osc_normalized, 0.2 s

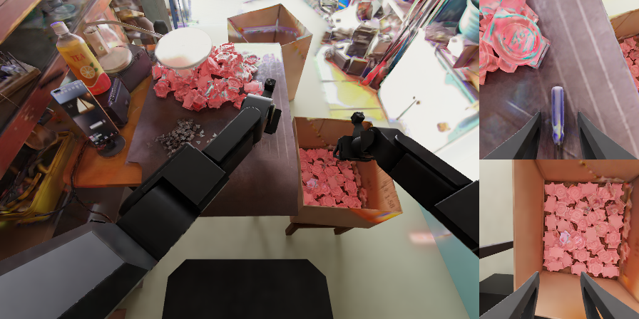R 581 -307 330, 31 12 -94, 0 -99 -12, 44. L 652 -46 400, 46 -17 -87, -33 -94 1, 39. Base. Camera 218 25 921, 50 0 -86, 0 -100 0

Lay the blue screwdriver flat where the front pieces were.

[-0.001, 0.004, -0.001, 0.000, 0.000, 0.000, 0.11, 0.000, 0.000, 0.000, 0.000, 0.000, 0.000, 1.00, 0.000, 0.000, 0.000]
